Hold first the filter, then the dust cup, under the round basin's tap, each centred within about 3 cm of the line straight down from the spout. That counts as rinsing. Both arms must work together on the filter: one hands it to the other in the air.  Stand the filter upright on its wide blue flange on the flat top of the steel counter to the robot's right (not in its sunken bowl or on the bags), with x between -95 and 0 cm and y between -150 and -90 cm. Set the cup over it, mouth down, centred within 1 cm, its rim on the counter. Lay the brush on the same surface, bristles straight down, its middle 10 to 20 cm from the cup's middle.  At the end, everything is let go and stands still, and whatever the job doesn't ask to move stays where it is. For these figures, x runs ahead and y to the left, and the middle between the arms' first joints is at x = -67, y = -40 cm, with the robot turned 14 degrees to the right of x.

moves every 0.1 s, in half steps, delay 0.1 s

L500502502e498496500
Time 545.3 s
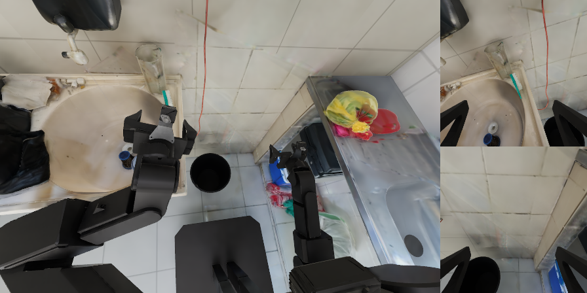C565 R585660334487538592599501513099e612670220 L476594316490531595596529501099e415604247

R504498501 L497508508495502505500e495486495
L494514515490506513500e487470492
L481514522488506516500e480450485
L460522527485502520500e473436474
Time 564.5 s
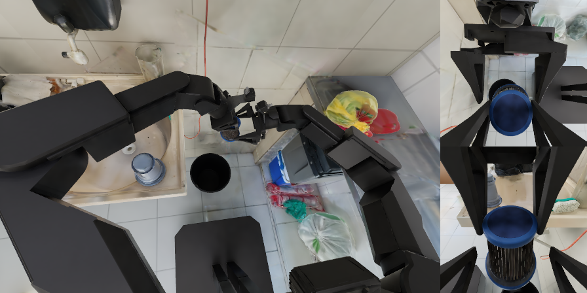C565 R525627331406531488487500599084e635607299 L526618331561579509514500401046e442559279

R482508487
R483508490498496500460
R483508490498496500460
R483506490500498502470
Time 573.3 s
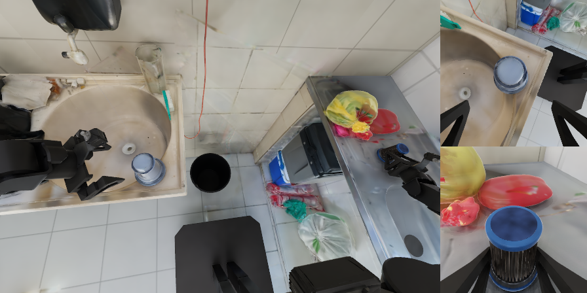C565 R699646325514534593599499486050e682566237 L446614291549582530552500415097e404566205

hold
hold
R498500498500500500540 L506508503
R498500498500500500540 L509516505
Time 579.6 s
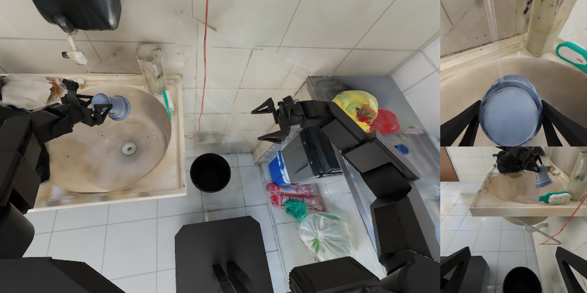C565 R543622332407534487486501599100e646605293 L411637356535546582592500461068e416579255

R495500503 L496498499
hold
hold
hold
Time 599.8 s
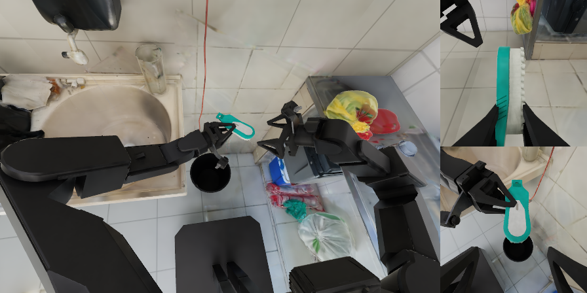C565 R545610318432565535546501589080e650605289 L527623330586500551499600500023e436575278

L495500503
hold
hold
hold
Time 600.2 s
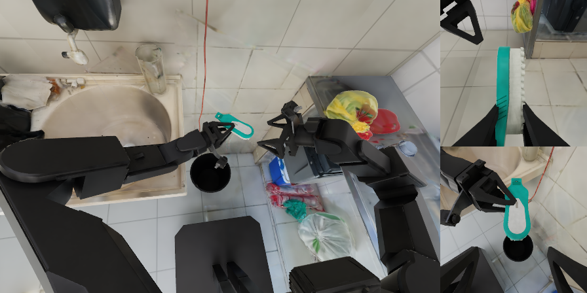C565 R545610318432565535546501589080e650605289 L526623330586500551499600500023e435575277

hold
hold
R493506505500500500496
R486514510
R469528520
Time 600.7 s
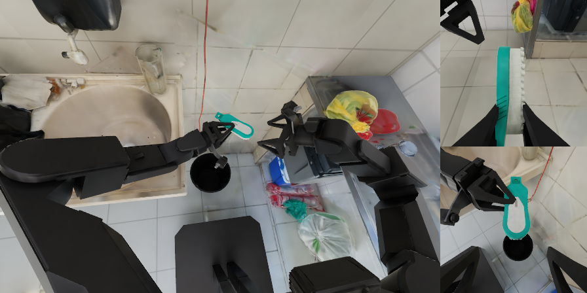C565 R546611319433565535547501588077e650605289 L526623330586500552499600501023e435575277

R452536524498500500500
R439546520
R439546520
R455542516
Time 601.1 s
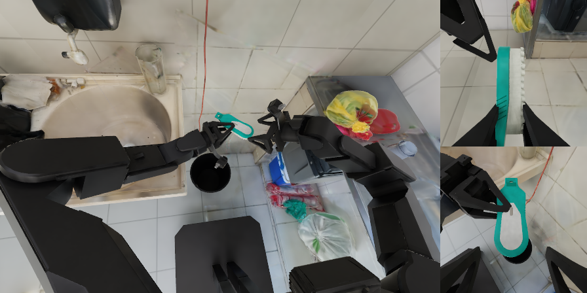C565 R539617325434566536548500588076e645607293 L526623330586500552499600501023e435575277

R465536507
R474520500
R478514495
R481508493500498500460
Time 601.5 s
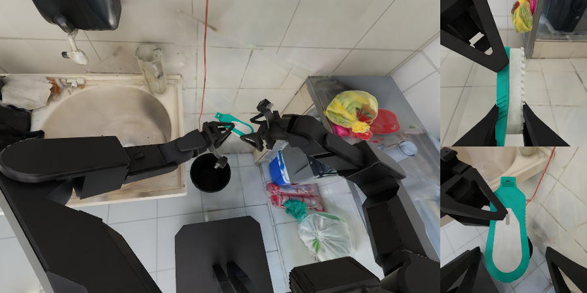C565 R535621327434566536548500588076e641609295 L526623330586500552499600501023e435575277

R483508492500498500460
R483506490498496502468
R492504497498500502487 L503498494
R492504497500500502487 L503498494
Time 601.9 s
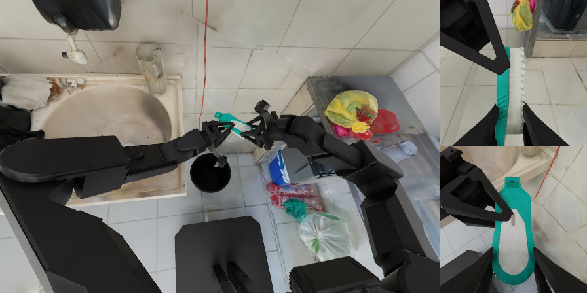C565 R534622327434566535547500588043e640610295 L526623331585500552499600501023e435575277

R493506495498498500487 L503500496
R493506495 L503498496
R492502497 L503498496
R494502497 L503496496
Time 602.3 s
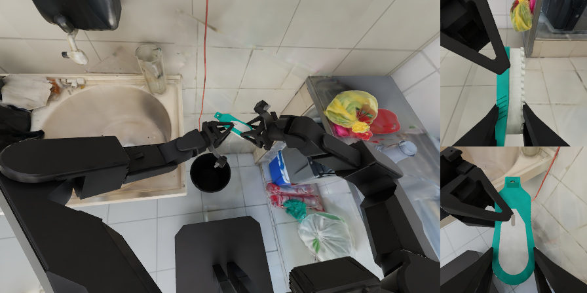C565 R534622327434566535547500588043e639610295 L525623331585501552499600501023e435575277

R494500497 L505496497
R496500497 L505496497
R496500497 L505496497
R496500497 L505496497
R496500497 L506496497
R496500497 L505498497
L503498496
L503496496500500500539
L505498497500500500539
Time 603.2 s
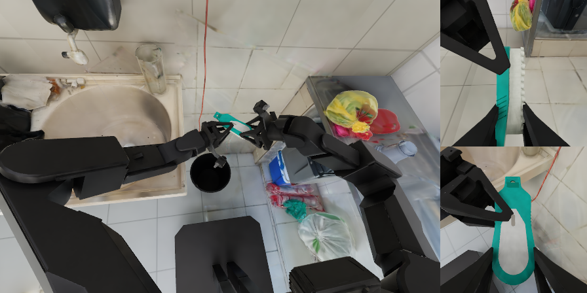C565 R533622327434566535547501588043e639611295 L525623331585500552499600500032e435575277

L502500500498500500530
R504498501 L495506507500498502509
R506496503 L493504509
R506496501 L493504507
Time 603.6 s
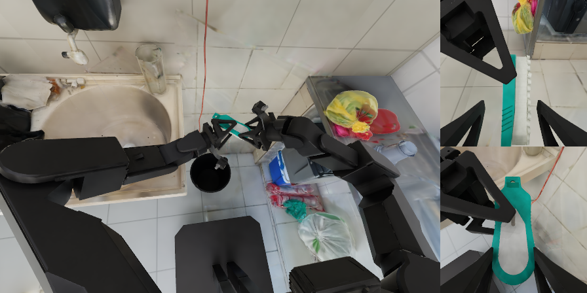C565 R532623326433566534546501589043e638611295 L526622330586500551500600500061e434575276

R506496503 L495504505
L494504503
L490502503
L471502490e462520466
L453502477e443526446
R515498496 L420500465499494496500
R526498489 L419504444
R555498479502504500490 L437504447e438516421
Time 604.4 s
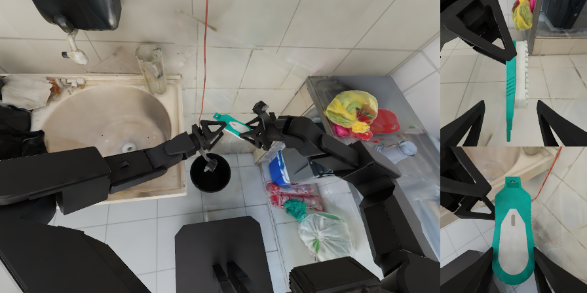C565 R535623327435567535548500588043e642610293 L514622325585500552499600502061e424578266

R575498468500506502490 L450504457e447522428
R608500467500514502490 L475498476
R621496473500520502490 L494498485
R631494476500522500490 L505498491
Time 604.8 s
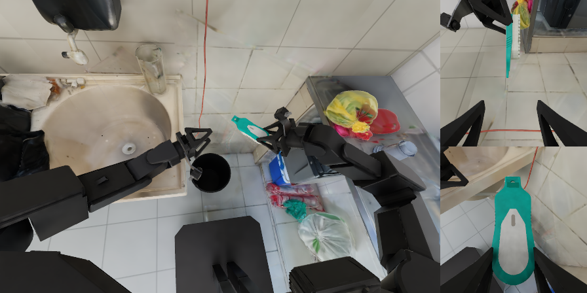C565 R551623323437567540554501584043e654608284 L507623321585500553499600501061e417580257

R632494482502526500490 L506500489e492518487
R633496484500528500490 L505500491e490518484
R634498482500526498490 L499500490
R635496487500528498490 L497502494
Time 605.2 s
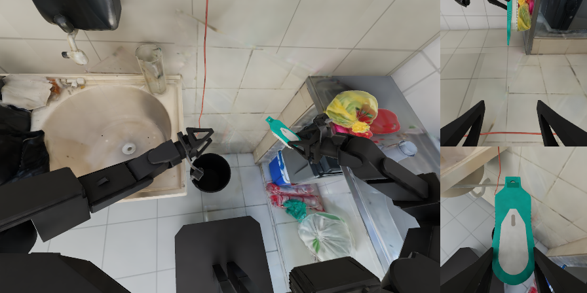C565 R581621321446565553571501571043e674594259 L508622320585500552500600501061e417582256

R637498487498530498490 L499502496
R637500489501528496490
R637502489501528496490
R643512488497532495490
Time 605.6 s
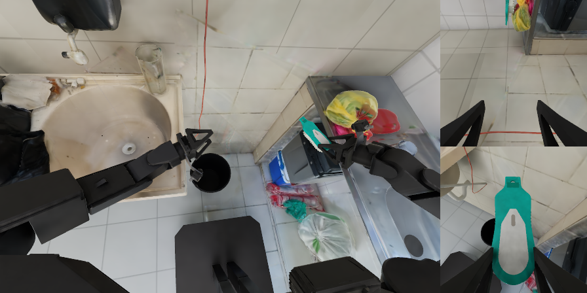C565 R603620319454564562581502558043e682575240 L508622320585500552500600501061e416582256

R649522487495534495490
R647534476495532495490
R645538474495532495490
R646544470494534497490
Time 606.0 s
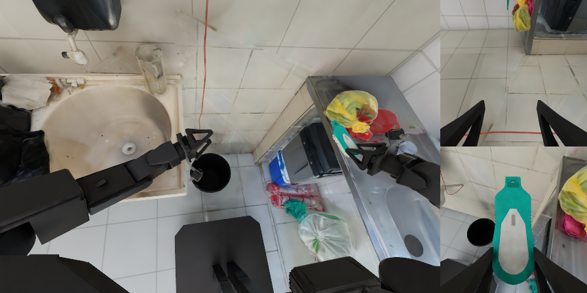C565 R633623315470564571592501538043e679550225 L508622320585500552500600501061e416582255

R646544470496534497490
R640546467494532497490
R635544470496530497490
R608556479497524495490
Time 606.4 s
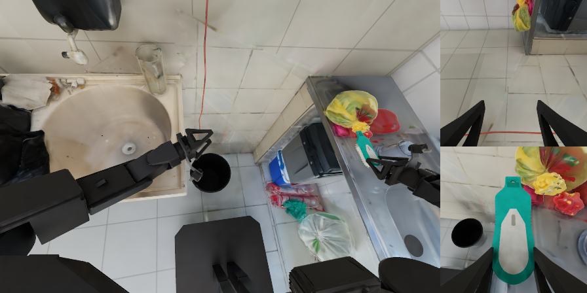C565 R654629310482564575598502522043e677543222 L508622320585500552500600501061e416582255

R585566484497520495490
R544568490498510500490
R513574496
R496554499
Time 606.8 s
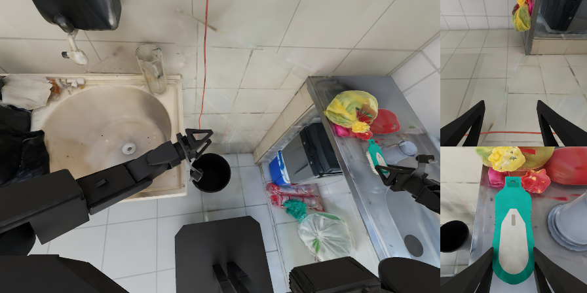C565 R669639307492564576599500510043e677545224 L508622320585500552500600501061e416582255

R496534499
R500518500
R500516502
R496514501
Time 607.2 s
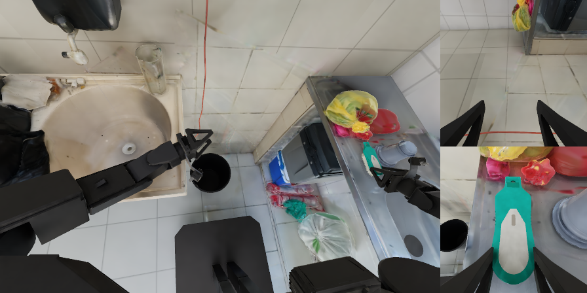C565 R669643306492565576599501510043e679548227 L508622320585500552500600501061e416582255

R496514501
R494514501
R494514501
R496510501
R500504500
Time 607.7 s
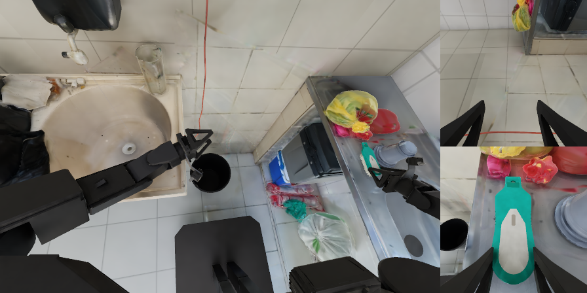C565 R668644307491565575599501511043e679549227 L508622320585500552500600501061e416582255

hold
hold
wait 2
R498504498
R498506498
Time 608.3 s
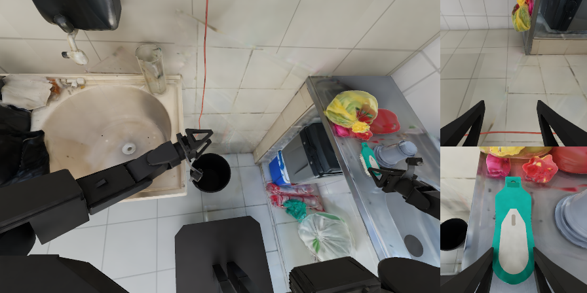C565 R669645307491565575599501511043e679549228 L508622320585500552500600501061e416582255

R499514494500500498490
R499518492
R495520489500502500490
R495518491
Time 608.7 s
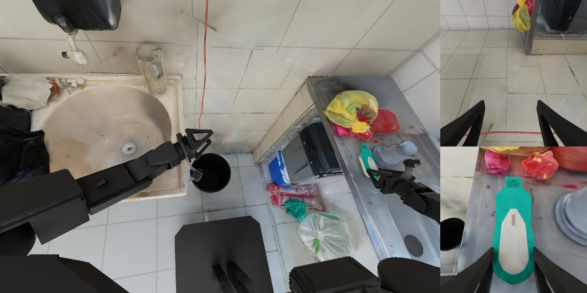C565 R669647306494564576600499509042e679550229 L508622320585500552500600501061e416582255

R493514491
R493510495500498500490
R494504497
R492502497
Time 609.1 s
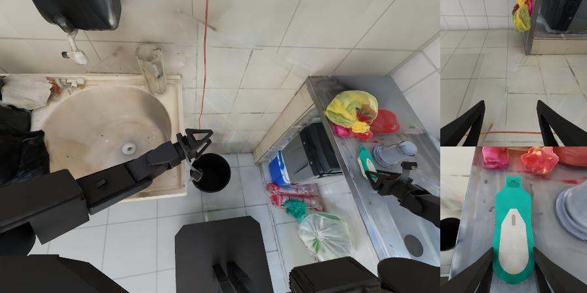C565 R669649305494564576600498510042e680551230 L508622320585500552500600501061e416582255

R494500497
R494500497
R494500497
R496500497
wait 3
R498500500500500500529
R498500500500500500529
R498500500500500500522
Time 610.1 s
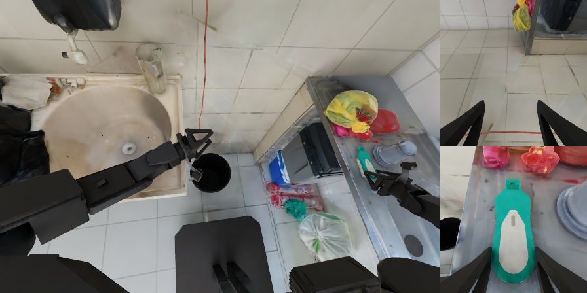C565 R669649305494564576600498510058e680551230 L508622320585500552500600501061e416582255

hold
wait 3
R500498498
R501494496
R502480484
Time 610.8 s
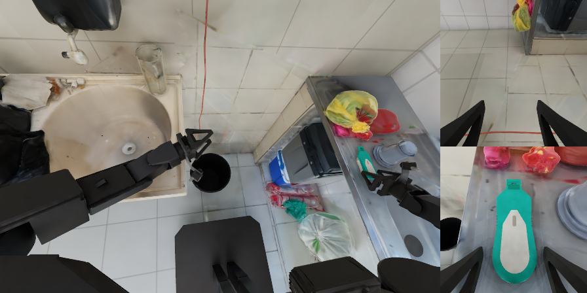C565 R669649305493564576600499510070e679551229 L508622320585500552500600501061e416582255

R506464473
R514434458
R517414450
R513404451
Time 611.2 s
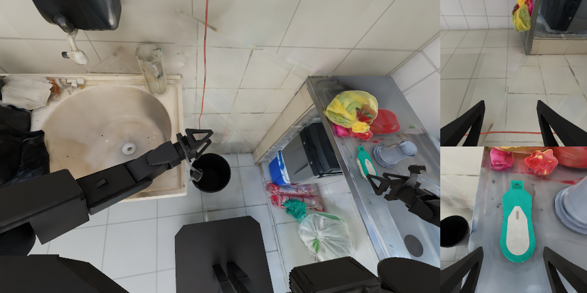C565 R668642299492565576599499511070e677544225 L508622320585500552500600501061e416582255

R512400457
R508418471
R510436483
R503464496
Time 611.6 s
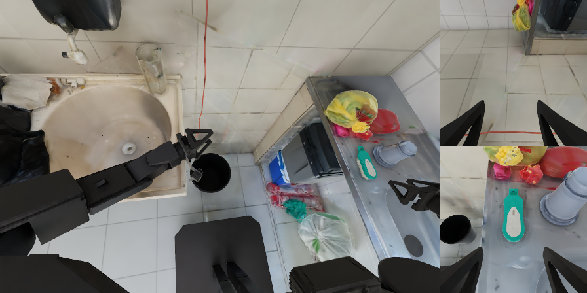C565 R670628290493566575599499510070e669530215 L508622320585500552500600501061e416582255

R504478503
R504486503
R504486503
R504486503
R506486503
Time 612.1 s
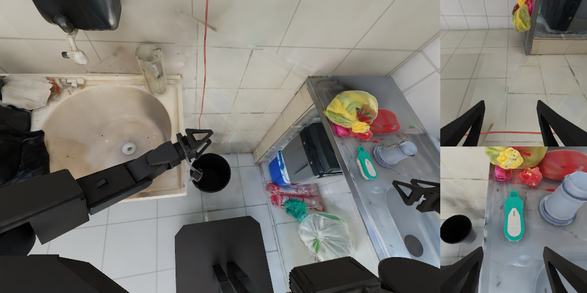C565 R670626290493565575599499510070e668528213 L508622320585500552500600501061e416582255

R506488503
R504492503
R502496500
hold
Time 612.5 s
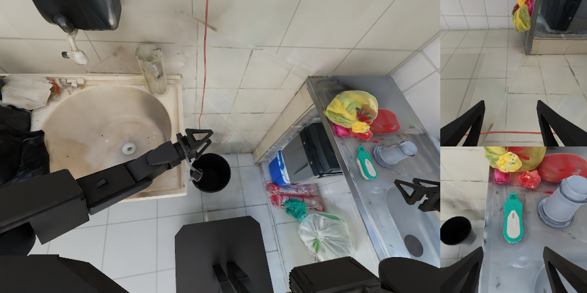C565 R670624290493565576599499510070e667528212 L508622320585500552500600501061e416582255

hold
hold
hold
hold
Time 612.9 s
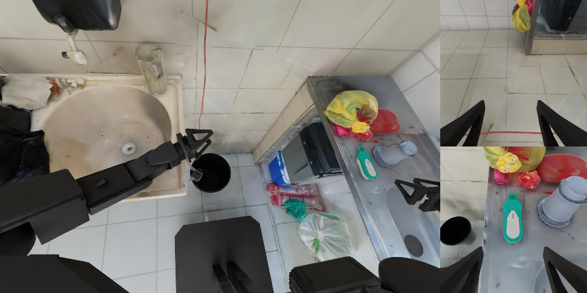C565 R670624290494564576599498510070e667528212 L508622320585500552500600501061e416582255

hold
hold
hold
hold
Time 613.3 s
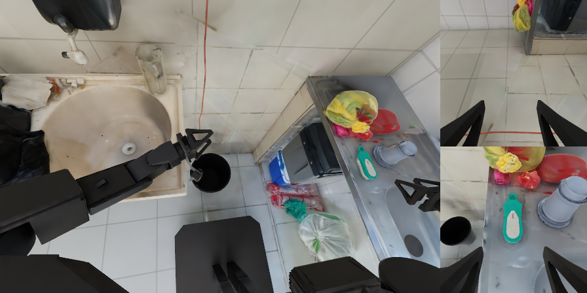C565 R670624290494564576599498510070e667528212 L508622320585500552500600501061e416582255

hold
hold
hold
hold
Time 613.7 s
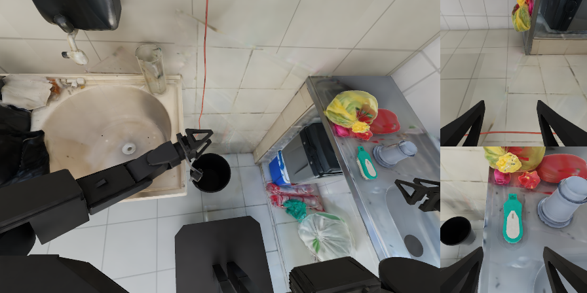C565 R670624290494564576600498510070e667528212 L508622320585500552500600501061e416582255

done
